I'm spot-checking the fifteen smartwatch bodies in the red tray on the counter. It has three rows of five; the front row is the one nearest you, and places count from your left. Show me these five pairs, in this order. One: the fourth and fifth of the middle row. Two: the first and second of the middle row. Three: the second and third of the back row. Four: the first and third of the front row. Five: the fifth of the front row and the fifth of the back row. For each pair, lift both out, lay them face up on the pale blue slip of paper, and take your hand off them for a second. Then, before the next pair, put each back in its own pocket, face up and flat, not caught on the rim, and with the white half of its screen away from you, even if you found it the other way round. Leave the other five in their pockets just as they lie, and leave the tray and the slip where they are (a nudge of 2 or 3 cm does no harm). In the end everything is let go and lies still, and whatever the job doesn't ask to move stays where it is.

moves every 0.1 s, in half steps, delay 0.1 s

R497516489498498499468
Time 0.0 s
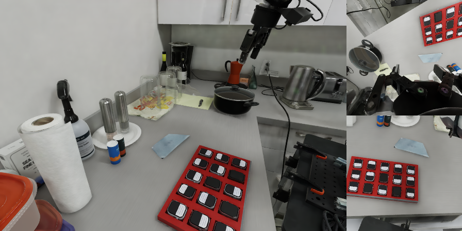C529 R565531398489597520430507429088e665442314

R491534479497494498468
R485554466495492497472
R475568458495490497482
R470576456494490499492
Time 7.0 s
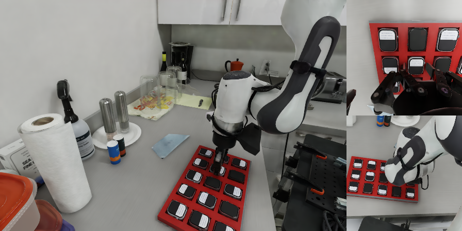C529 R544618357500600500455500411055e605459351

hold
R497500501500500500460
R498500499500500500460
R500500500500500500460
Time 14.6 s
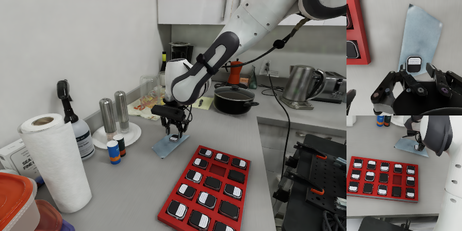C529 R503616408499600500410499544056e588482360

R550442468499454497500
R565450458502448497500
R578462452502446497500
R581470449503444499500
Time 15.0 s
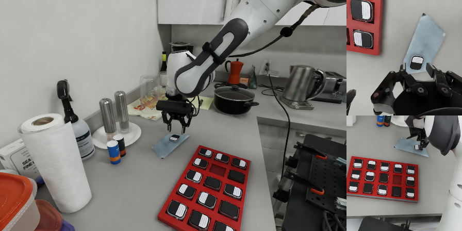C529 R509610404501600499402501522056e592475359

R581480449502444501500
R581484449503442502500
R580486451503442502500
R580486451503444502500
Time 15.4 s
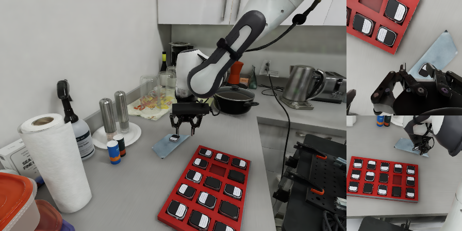C529 R518609396502600498400501493056e598468358

R579484450503444504500
R578484452503444504500
R579484453503442504500
R578484455504442505500
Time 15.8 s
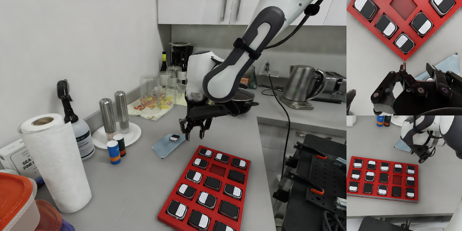C529 R528609389502600498406501465056e603463357

R578484455504444505500
R577484454505444503500
R577484454505444503500
R575484453503444504500
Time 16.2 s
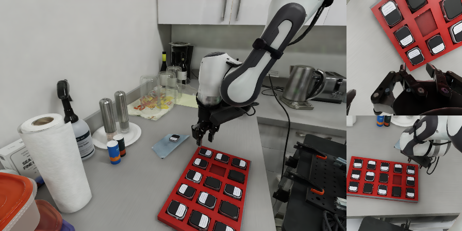C529 R536609382502600498418501443056e607459356

R572492453503444504500
R569498459503444504500
R552500472504460505500
R545504477504460505500
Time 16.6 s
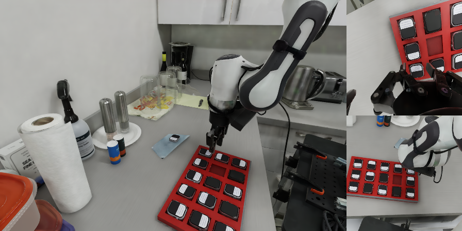C529 R545610375502600498436500423056e611455354

R538508482504458505500
R528506486503464504500
R520510493502478505500
R510512499502488505500
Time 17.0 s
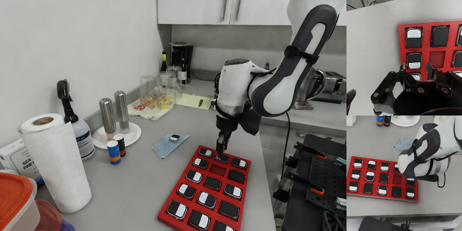C529 R550612372502600499451500413056e612455354

R504516500502494505500
R503516502503496504500
R503518504
R502520505
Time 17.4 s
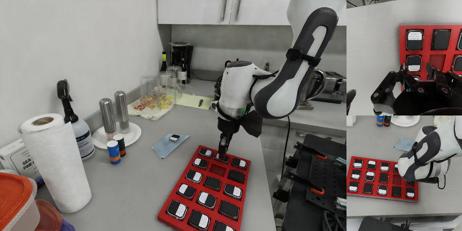C529 R551614371502600499454500411056e611456355

R501520507
R498520508
R496518507
R494514506
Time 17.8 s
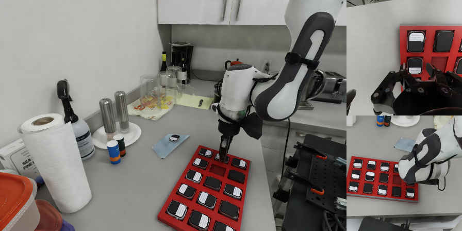C529 R552616371502600498455499411056e610457356

R493510505
R492506507
R492504507
R492504507
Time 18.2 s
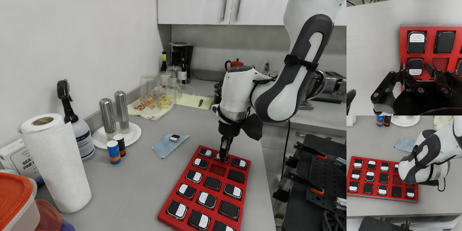C529 R552617371501600499455499411056e610457356

R493504505
R494504503
R496502503
hold
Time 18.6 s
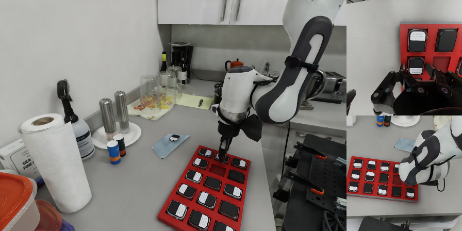C529 R551617372500600500455500411056e609457356

hold
hold
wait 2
R500500500500500500460
R500502500500500500460
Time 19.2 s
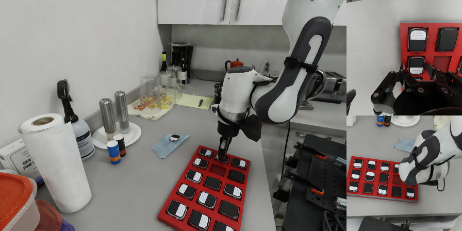C529 R551618372500600500455500411054e609458356

R500502500500500500460
R502502501500500500460
R502502501500500500460
R502502501500500500460
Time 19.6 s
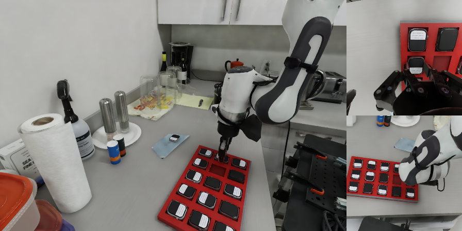C529 R551618372500600500455500411041e609458356

R500492500500500500460
R502482501
R500462500
R502440501
R484434505
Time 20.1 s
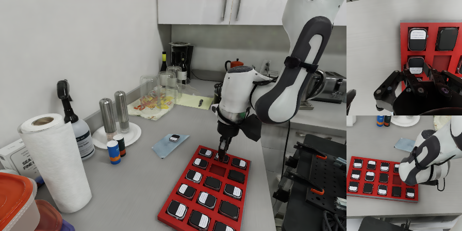C529 R550616373499600501455500411041e610457355

R473434508
R454446516
R439458519
R428474522496498495490
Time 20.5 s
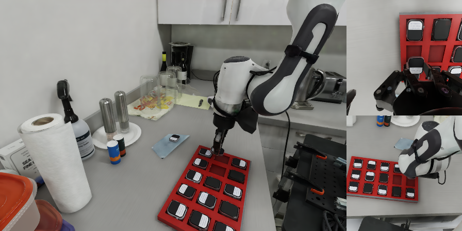C529 R543609375499600502454502411041e612455354

R422486520493498496490
R418496520493498496490
R414502518493498496490
R412504517493498496490
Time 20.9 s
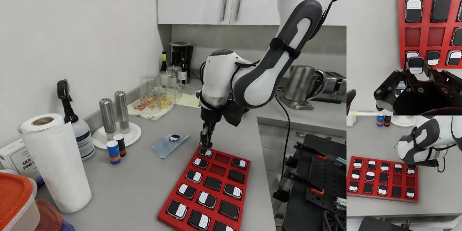C529 R533606379498600503454502411041e609457355

R411504516493498496490
R409504515491496495490
R407502514491496495490
R405502513491498495490
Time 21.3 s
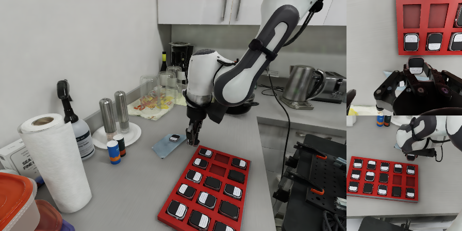C529 R520607385499600503454502411041e603464358

R405500513493498496490
R405502511492498498490
R405502511492498498490
R408516513490498497490
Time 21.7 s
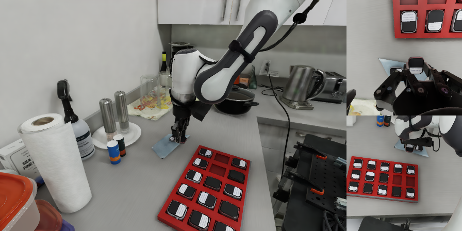C529 R507607389499600504454503411041e597471361

R415526512491496495490
R435524505490496497490
R447530500490496497490
R455530498492498498490
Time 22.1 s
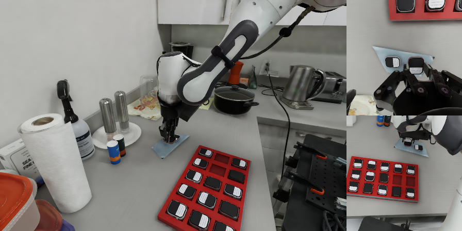C529 R497611392499600503454502411041e591479363

R464524496493498496490
R473522494493498496490
R483518493493498496490
R491516492493498496490
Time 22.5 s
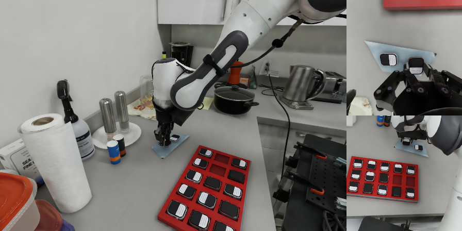C529 R493617392499600503454502411041e588485364

R495508493493498496490
R495506493495496497490
R495506493495496497490
R494506490495496497490
